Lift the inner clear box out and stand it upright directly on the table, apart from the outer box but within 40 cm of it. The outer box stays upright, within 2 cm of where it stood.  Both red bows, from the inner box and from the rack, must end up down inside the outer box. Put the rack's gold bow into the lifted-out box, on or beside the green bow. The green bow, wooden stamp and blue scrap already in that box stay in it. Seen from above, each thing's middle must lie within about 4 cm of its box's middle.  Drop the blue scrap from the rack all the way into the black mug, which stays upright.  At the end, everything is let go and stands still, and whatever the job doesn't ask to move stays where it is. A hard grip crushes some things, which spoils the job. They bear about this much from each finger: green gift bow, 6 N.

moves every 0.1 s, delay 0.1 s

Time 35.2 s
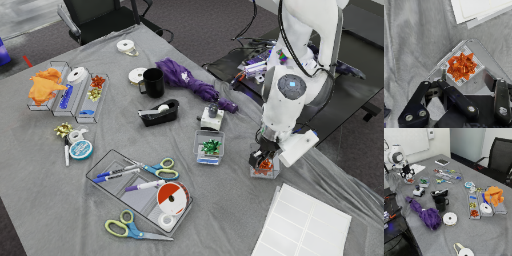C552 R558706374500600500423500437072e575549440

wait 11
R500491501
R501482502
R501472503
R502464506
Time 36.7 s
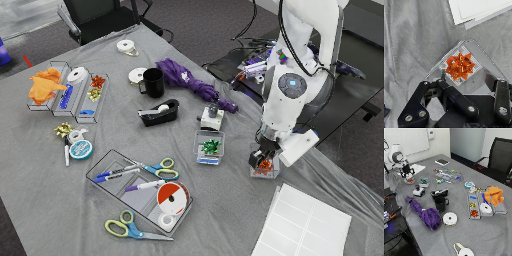C552 R558705374500600500423499437073e575549440

R504458508
R505454510
R496445516502499498470
R486437520502498498470
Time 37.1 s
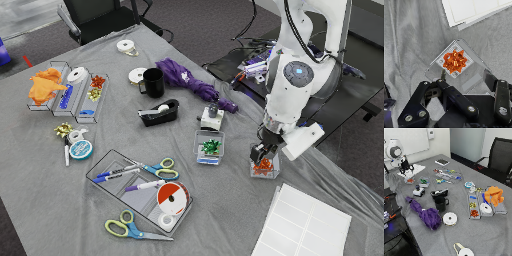C552 R557693372498600499422498437071e579543449

R463444529502493499472
R446455536502488500482
R434475542502486501491
R428490544503485500500
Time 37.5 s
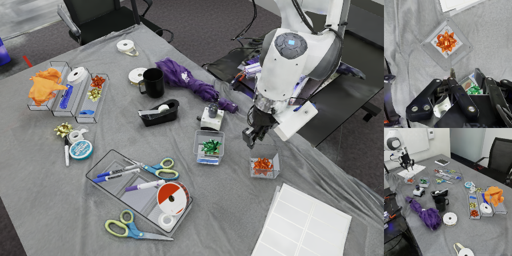C552 R547678376496600500425497434042e582538460

R426500543504485501500
R426503541504484501500
R424503537504484501500
R422503532503484501500
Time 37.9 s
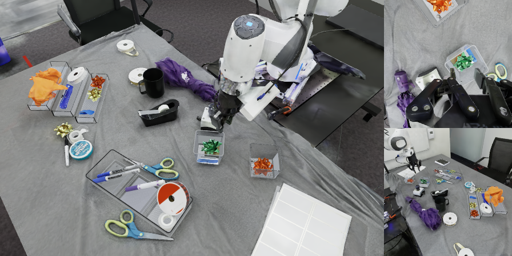C552 R521675390493600501435496424042e579537464

R419505530503484502500
R418506529503484502500
R417508528503483502500
R416508527503483502500
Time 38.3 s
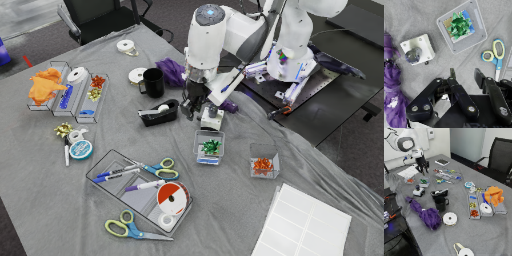C552 R497674401490599502445496417042e572539464

R415509526503483502500
R415509526503483502500
R414509526503483502500
R414509526502484502500
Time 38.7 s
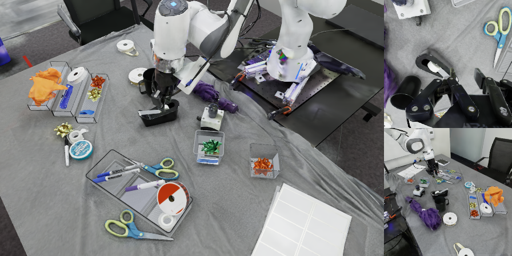C552 R473674411486599503458497409042e563543463

R414509526502484502500
R414510525502484502500
R414510524501484501500
R414510523501484500500
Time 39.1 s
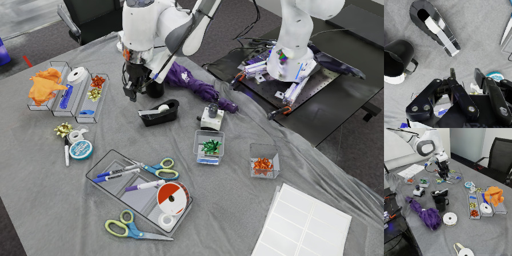C552 R447673421480598504471498404042e552549462

R414511523501485500500
R415511522501485499500
R417511520500485499500
R418511518500485499500
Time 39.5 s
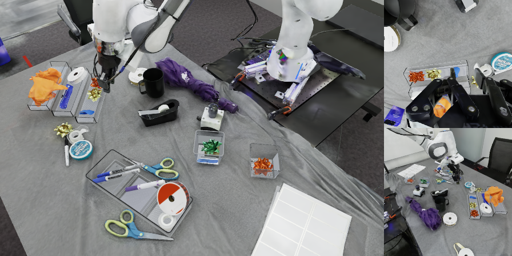C552 R423673432476597504484500401042e539559463

R428514513499486499500
R438517509498487499500
R459521501498491498500
R475522495497494497500
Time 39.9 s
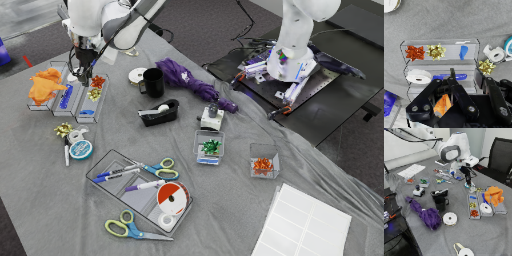C552 R403675440474596504494502400042e529570465

R488518491497495497500
R494512489497496497500
R498507491497497497500
R499505493497497497500
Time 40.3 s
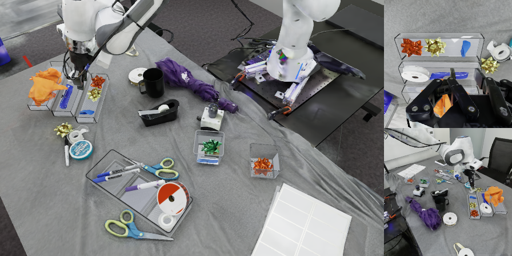C552 R398678440473596503496503400042e525577465

R500505494497497497500
R501506494497497496500
R501506496498497497500
R499504498
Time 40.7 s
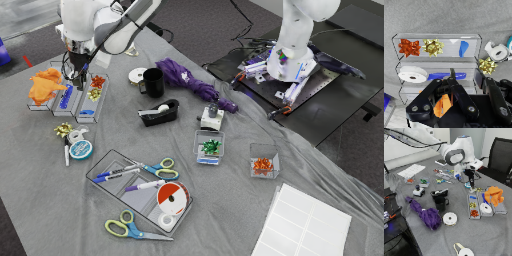C552 R398679439475597502498501400042e524578465

R499502499
hold
hold
hold
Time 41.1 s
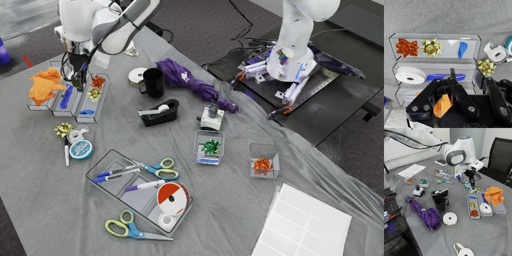C552 R398680438476597500499500400042e523579465

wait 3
R499509499500502501500
R497518498500503502500
R492536495500506503500
R487551492500509506500
R483556490500510507500
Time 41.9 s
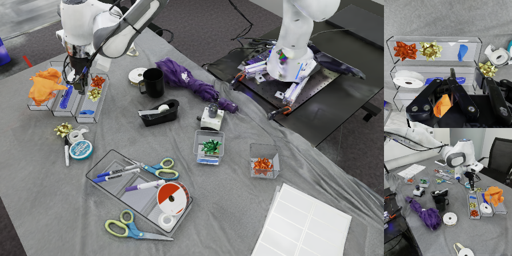C552 R398685438477597500498500400042e522582465

R481556490501510508500
R482541492501508507500
R482526494502506507500
R485511497501505506500
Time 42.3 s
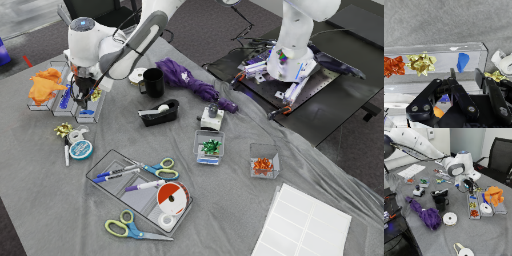C552 R397701435474597502491500400042e519592462

R487501499501504505500
R489497500501503505500
R491497500501503504500
R493498500501503504500
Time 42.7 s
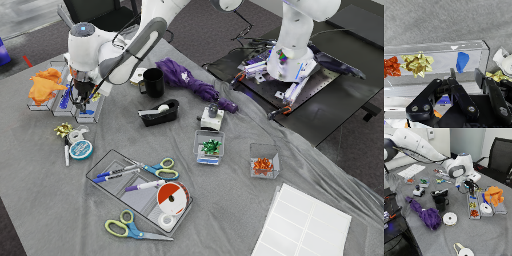C552 R395703435473596502490500401042e518596461

R494499500501503504500
R495500499501502503500
R497501499
hold
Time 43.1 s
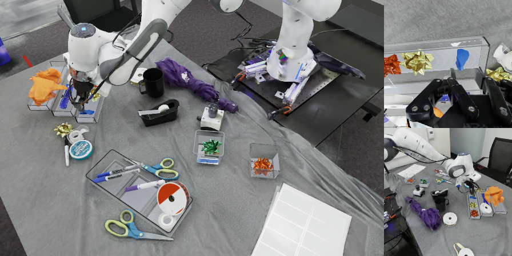C552 R393702435471596503488500401042e519596460

hold
R499499502
hold
hold
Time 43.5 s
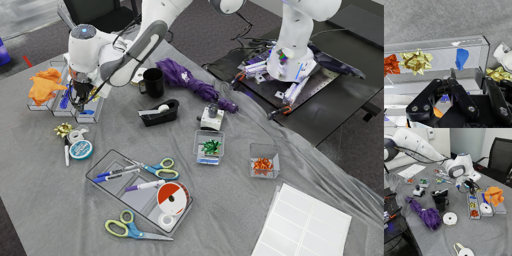C552 R393703435470595504487500401042e519597460

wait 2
R501506500
R501512500
R501518500
R500522500
R499521500
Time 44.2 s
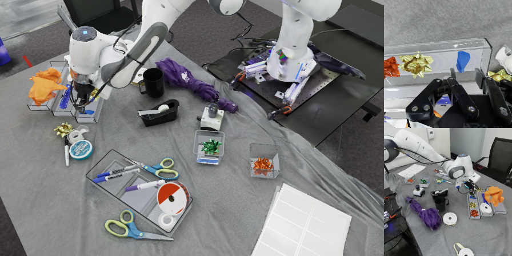C552 R393706435470595504487500401042e518598460

R498518500
R497511500
R496505500
R496501500
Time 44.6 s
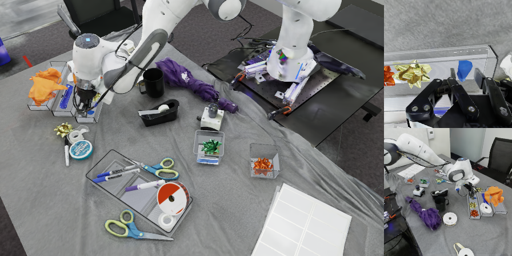C552 R394711435470595504488501401042e518601460

R497499501
R498500501
hold
hold
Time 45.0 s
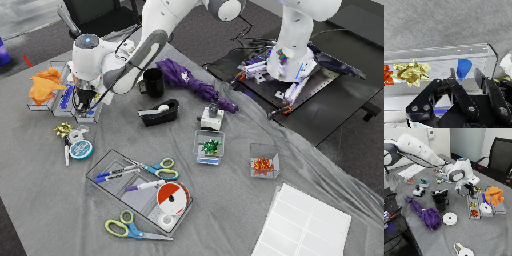C552 R393711435470595504488500401042e518602460

hold
R500501500500500500460
R500500499500500500460
R500500499500500500461
